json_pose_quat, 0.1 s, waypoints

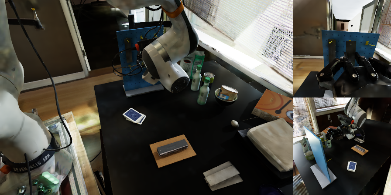R 527 242 304, 20 98 -4, 98 -20 8, 31. Camera 160 -400 626, 37 66 -65, 86 -51 -2
{"arm": {"position": [0.527, 0.242, 0.304], "rotation": [0.417, -0.540, -0.478, -0.554], "gripper": 0.031}}

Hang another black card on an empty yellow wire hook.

{"arm": {"position": [0.531, 0.248, 0.301], "rotation": [0.439, -0.556, -0.437, -0.555], "gripper": 0.000}}
